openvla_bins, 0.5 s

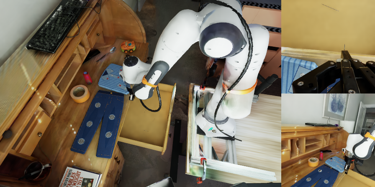R -47 24 1050, -1 51 86, -16 85 -50, 1. Camera 1109, 0 -53 -85

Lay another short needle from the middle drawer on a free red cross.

92 93 155 126 128 129 0
